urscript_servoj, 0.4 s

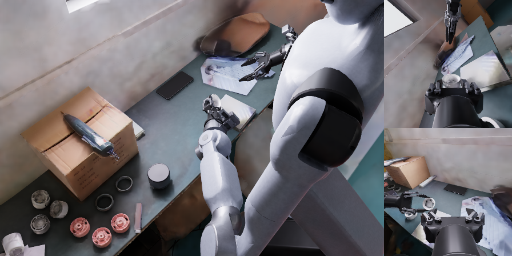R joints -117 73 71 135 24 -32 -37, 297 -334 189, 79 20 -58, 24 -97 -1, 90. L joints 45 -64 34 -99 26 1 10, 354 -220 120, 34 -90 -27, -69 -4 -72, 53. Camera 36 691 1018, 28 -62 -74, -91 -41 0
servoj([-2.0383, 1.2763, 1.2352, 2.3571, 0.4167, -0.5613, -0.6428]) # right
rq_move(0) # right
servoj([0.7874, -1.1223, 0.5920, -1.7360, 0.4455, 0.0205, 0.1767]) # left
rq_move(103) # left

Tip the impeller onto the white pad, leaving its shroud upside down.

servoj([0.7478, -1.1496, 0.6728, -1.7630, 0.5832, 0.0708, 0.2067]) # left
rq_move(132) # left
